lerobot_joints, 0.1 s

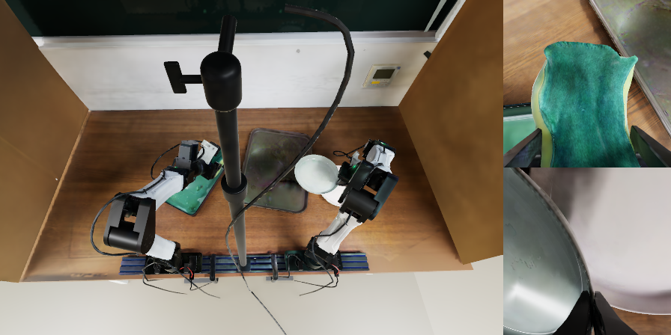R joints -35 106 74 -66 -17 -8, 283 -380 89, 7 31 -95, -43 -85 -31, 3. L joints -14 84 44 -5 15 16, 362 114 125, 59 -41 -69, -57 -82 0, 56. Camera -169 -26 1000, 50 -1 -87, -2 -100 0
{"right_j1.pos": -35.4, "right_j2.pos": 105.9, "right_j3.pos": 74.5, "right_j4.pos": -66.1, "right_j5.pos": -17.4, "right_j6.pos": -8.3, "right_grip.pos": 4, "left_j1.pos": -14.0, "left_j2.pos": 84.0, "left_j3.pos": 44.0, "left_j4.pos": -5.2, "left_j5.pos": 14.8, "left_j6.pos": 16.1, "left_grip.pos": 59}

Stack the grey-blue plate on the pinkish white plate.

{"right_j1.pos": -41.9, "right_j2.pos": 106.4, "right_j3.pos": 77.4, "right_j4.pos": -67.0, "right_j5.pos": -17.6, "right_j6.pos": -13.1, "right_grip.pos": 0, "left_j1.pos": -8.2, "left_j2.pos": 80.9, "left_j3.pos": 38.7, "left_j4.pos": -4.5, "left_j5.pos": 18.3, "left_j6.pos": 19.7, "left_grip.pos": 56}
